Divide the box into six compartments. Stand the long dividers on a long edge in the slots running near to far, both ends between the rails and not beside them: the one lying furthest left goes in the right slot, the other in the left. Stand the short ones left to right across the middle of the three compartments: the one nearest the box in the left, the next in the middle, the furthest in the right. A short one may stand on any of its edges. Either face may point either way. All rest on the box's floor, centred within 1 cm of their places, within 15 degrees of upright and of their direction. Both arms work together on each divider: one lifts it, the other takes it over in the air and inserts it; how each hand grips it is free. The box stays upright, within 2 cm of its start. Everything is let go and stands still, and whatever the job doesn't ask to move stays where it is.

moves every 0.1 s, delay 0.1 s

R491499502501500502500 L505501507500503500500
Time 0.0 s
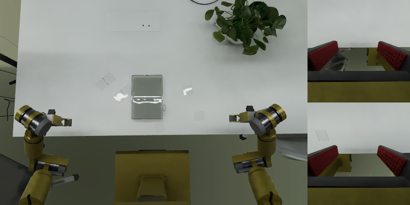C582 R602809275498600501600502499085e613781231 L388812268500600496600500501084e378781226

R482499502501501504500 L511502514501507500500
R463496505502501507491 L521505528501513500493
R448493509503501509491 L530507539500518500493
R437492511504502511485e474500504 L536507547501522500489e502473525
R430491512504502513493e476500502 L539508552502524500494e507468527
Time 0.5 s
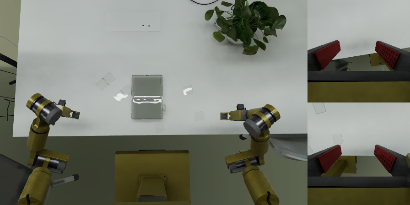C582 R585807278488599505599512498073e605781233 L399814282500600497598499479077e379775232

R430491511504501513489 L538508552501524501492
R429490511504501513493 L540508553501524501494
R429490511504501513488 L540508554501524500491
R430491511504501513493e483502497 L540507554501524500495
R430491510504502512488e490502497 L531513541501518501495
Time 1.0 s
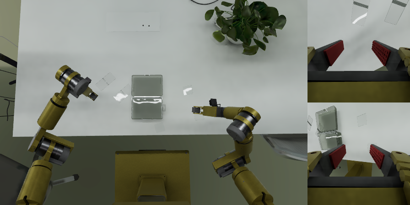C582 R547800286465593515594535498055e590781233 L420820311501600498578498437064e389756246

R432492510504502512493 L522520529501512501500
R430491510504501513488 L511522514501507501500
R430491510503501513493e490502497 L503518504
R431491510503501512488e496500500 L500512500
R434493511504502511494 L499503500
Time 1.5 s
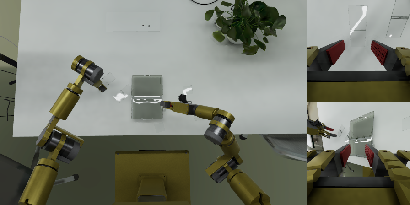C582 R509794292445580524582557500035e582782231 L428829321501600499567499425062e401744250

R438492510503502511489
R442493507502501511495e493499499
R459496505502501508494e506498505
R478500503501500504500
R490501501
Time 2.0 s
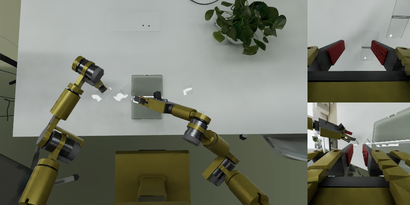C582 R481790297433568530572570503022e579781231 L428830321501600499566499425062e402744250

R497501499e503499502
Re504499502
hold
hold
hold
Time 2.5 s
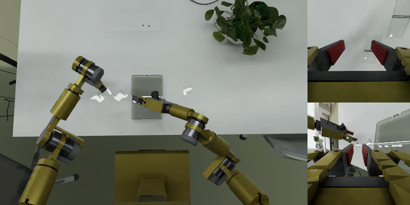C582 R479789297432567530571570503021e579781231 L428830321500600500566499425062e401746250

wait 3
L498502494
L496503487
L491508474499502499500
L488510464499503499500
L487515463500503500500
L489517466
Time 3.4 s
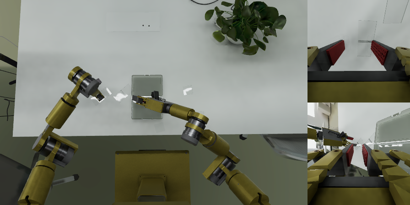C582 R479790297432567530571571503021e579781231 L425832309501600499564499423062e391759245

L494518481
L498518495
L499512499
L500508499
L500504500
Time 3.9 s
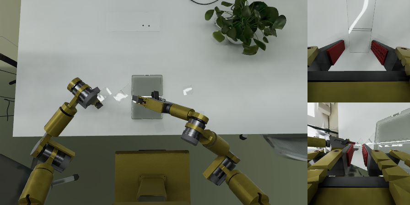C582 R479790297432567530571571503021e579781231 L423840302501600499563499423062e386768239

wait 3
L501500499
L501500498
L501501498
L501501498
hold
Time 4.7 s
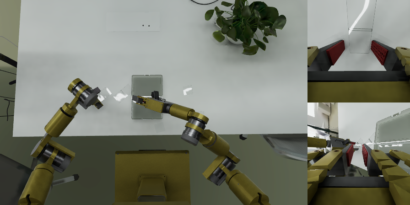C582 R479790297432567530571571503021e579781231 L423840302500600500563500422062e386769239

L500500499500501500495
L500500500500501500495
L500500500500500500492
L500500500500500500492
L500500499499500500495
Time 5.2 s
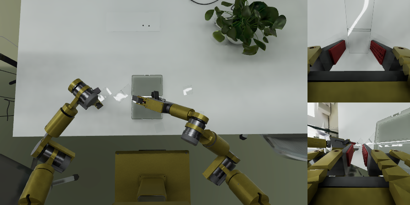C582 R479790297432567530571571503021e579781231 L423840302500600500562500422057e386769238

L500499499499500500492
L500498500500500500492
L500498499500500500495
L500499499500500500492
L500500500500500500495
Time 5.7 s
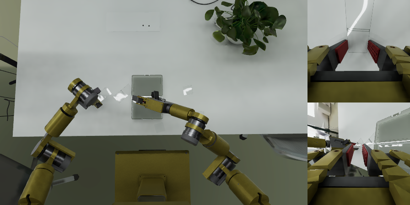C582 R479790297432567530571571503021e579781231 L423839302500600499562499422047e386769239

L500500500500500500495
L500500500500500500506
hold
L500501500
L500502500
L500500500
L500500500
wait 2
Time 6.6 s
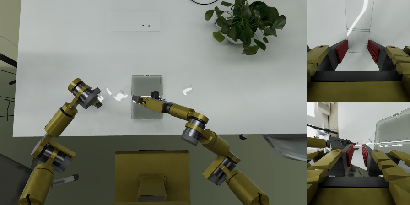C582 R479790297432567530571571503021e580781231 L423839302500600500563499422046e386768239

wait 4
L500491500
L500482500
Re517493511 L503468500500499499500
Re523491515 L506457499
R503502502 L522463495496487489500
L536474490491475479500
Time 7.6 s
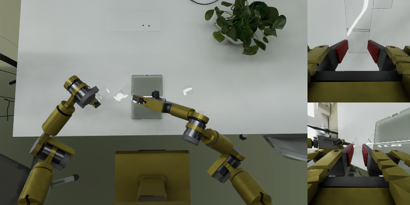C582 R479790297432567530571570503021e584779234 L425826300504600498566496425046e387765241

Re519490512 L540481487489473476500
Re522488515 L542483486489473477500
R499506503 L543485486489473477500
R491510504 L543485486489474476500
R481519508500501500500 L539487486490476478500
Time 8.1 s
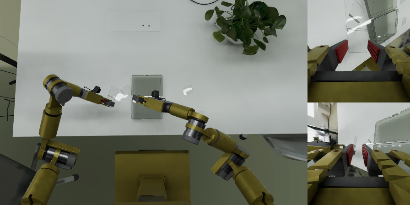C582 R479791298432567530571570503021e588778236 L447815294548587492582452471046e392773235

R474526511e496492506 L535488488491478481500
R479521507e500490508 L525492491494484487500
R488514505 L516495494496490491500e499516483
R494507503 L507498497498496496500e493507492
R499502501 L499501498
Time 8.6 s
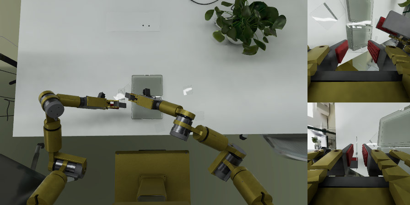C582 R469801302433568531571570502021e584777237 L461810289571570501570429502046e397785224

hold
hold
hold
R498502501
R496503500
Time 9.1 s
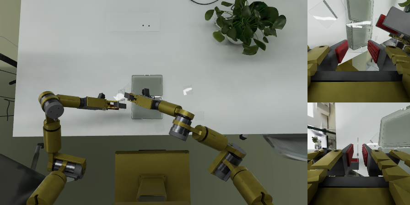C582 R468801302432567531571570503021e584776237 L461810289571570501570429503046e396786223

R492504500
R489505500499500500500
R488507501499500500495e497494505
R489508503499500501495e499494505
R493507503500500500495
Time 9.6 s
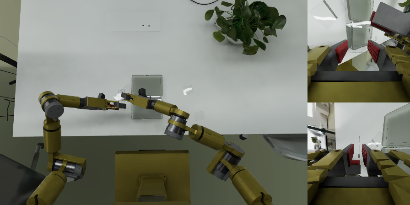C582 R464804302433568530571570502018e582775238 L461810289571570501570429502046e396786223

R496505502
R498502500500500500485
R500500500499500500485
R500500501499500501494
hold
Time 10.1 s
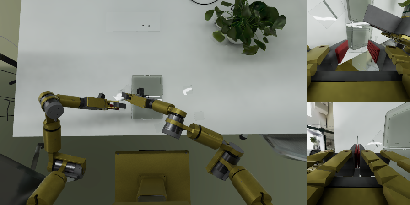C582 R463807303433568530572570502001e581774238 L461810289571570501570429502046e396786223

hold
hold
hold
hold
hold
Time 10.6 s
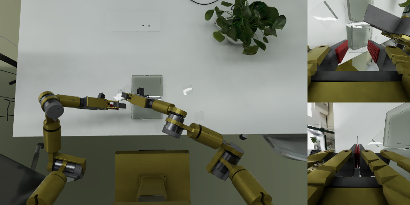C582 R463807303433568529571570501001e581774238 L461810289571571501571429502046e396786223

hold
L500500500500500500514
L500500500500500500505
hold
hold
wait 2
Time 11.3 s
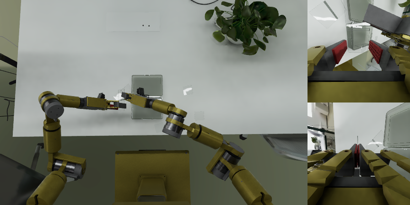C582 R462806303433568529571570501001e581774238 L461810289571571501571429502052e396786223

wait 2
L499499500500500500508
L498498500500500500508
R508500498501500495500 L493493500500500500507
R517499496501500491500 L488488500e485496504
R533498494501500482500 L485489504502505504500e481486514
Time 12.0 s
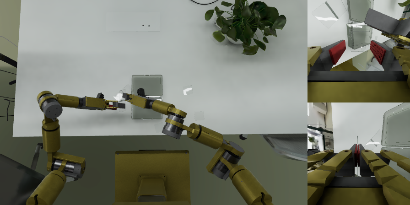C582 R464806302436571529574567501001e581772240 L459808289571571501571429502058e395784225

R547498492500500474500 L482493507505510509500
R555495491501500470500 L489506514508519517500
R560494490502500467500 L497520519511526523500
R546505493501500473500 L499522521512528525500
R530515495501500480500e480494496 L499522520511528526500
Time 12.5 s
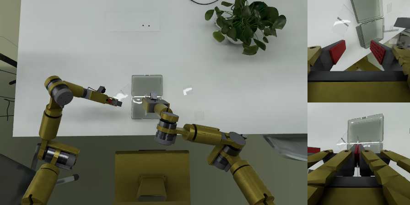C582 R492806298479593531598522501001e576757248 L454812295547588492582453468058e392770238

R515520497500500489500e484508491 L499522520511528525500
R500519497499499496500 L500522521512528525500
R500511499 L500526516509521519500
R500503500 L501530510506514513500e516490503
Re497508495 L499527504503507507500e505497501
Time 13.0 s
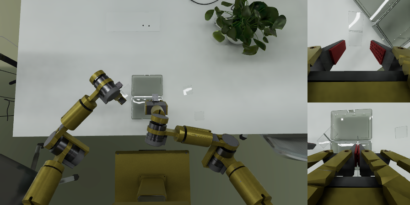C582 R498814297493595531600506501001e571757246 L454825305505600498568495427058e405753247

Re496509494 L498521500500502502500
R499501498 L499511499
L500503499
hold
hold
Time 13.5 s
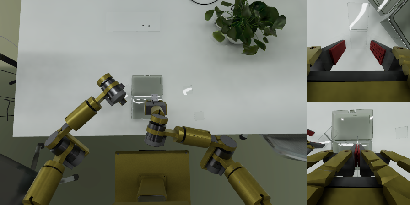C582 R498814297493595531600507502001e569758245 L453832305501600499566499425058e406754247

hold
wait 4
R499502499
R498504499501501500500
R498505498
R497506497500501499500
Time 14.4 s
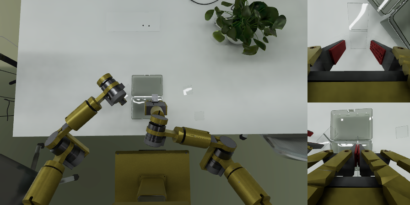C582 R498815297494595532600506501001e569759244 L453832305501600499566499425058e406754247

R498503499
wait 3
R500501500
R500502500
R500502500
R500502500
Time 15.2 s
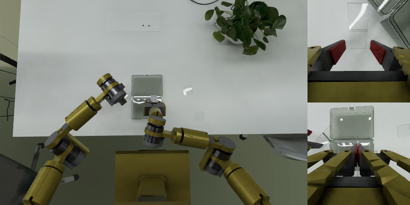C582 R497816296494595532600506500001e568759243 L453832305501600499566499425058e406754247

R500503499
R500503499e496505495
R500502500e495505495
R499502499
R499502500
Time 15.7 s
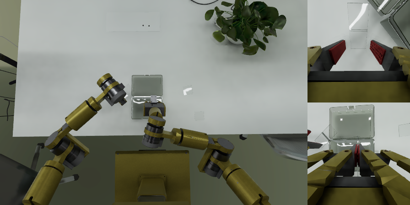C582 R497817296494595532600506500001e567761242 L453832305501600499566499425058e406754247

R500502500
R500503500500500499500
R500503500
R500502500
R500502500
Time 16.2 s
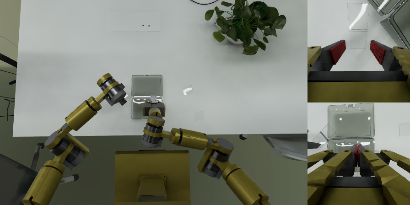C582 R497819296495595532600505500001e567761242 L453832305501600499566499425058e406754247

hold
R500502500
R500503500
R500503500499500499500
R500502500
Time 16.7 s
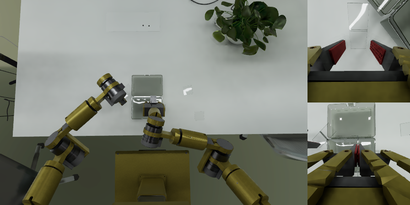C582 R497820296496595532600505500001e567762242 L453832305501600499566499425058e406754247

R499502500
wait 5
R500501500
hold
R500502500
R500503500500499499500
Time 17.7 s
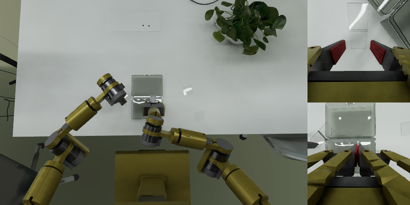C582 R497821296496595531600504500001e566761242 L453832305501600499566499425058e406754247

R500503500
R500502500
R500502500
R500503500
R500503500
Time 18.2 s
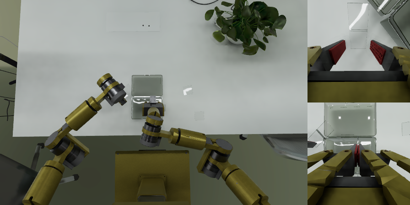C582 R497822296497595531600503501001e566762241 L453832305501600499566499425058e406754247

R500500500
R500500500
hold
R500500500
R500498500
R500498500
hold
R500498500
R500497499
R501494500500500501500
R502492501500500502500
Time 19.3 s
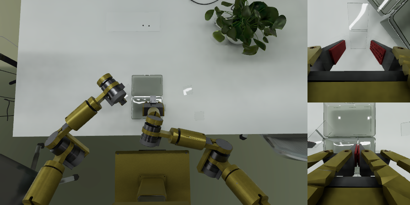C582 R497821296497595531600503501001e566761242 L453832305501600499566499425058e406754247

R502494501
R501497500500500501500
R500500500
R501502500
R500503500
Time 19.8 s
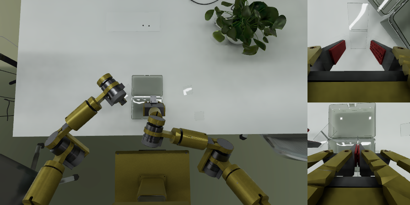C582 R497819296494595531600506501001e567762242 L453832305501600499566499425058e406754247

R500504500e496505496
R500504500e496505495
R499504500500501499500
R500501500
hold
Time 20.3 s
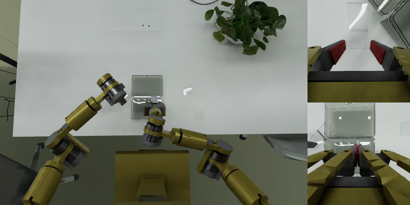C582 R498821296496595531600505500001e567763241 L453832305501600499566499425058e406754247

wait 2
R499501501
R499502501
R499502500
R500502500
R500502500
